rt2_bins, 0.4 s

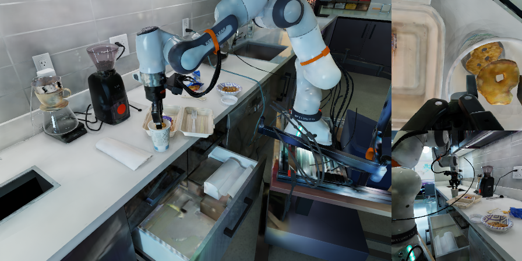R 559 407 119, -2 -1 -100, -33 94 0, 37. Camera 173 1139 630, 26 -79 -56, -95 -31 0

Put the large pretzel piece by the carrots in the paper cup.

0 128 128 122 128 128 127 132
